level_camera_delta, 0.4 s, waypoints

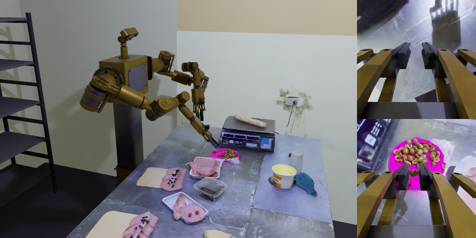R 240 846 1832, 66 74 -9, -14 0 -99, 18. L 153 767 2089, 10 99 -11, -74 0 -67, 22. Camera 914, 0 34 94, 100 0 0

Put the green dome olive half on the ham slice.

R460468363500527500498 L500500500500500500501
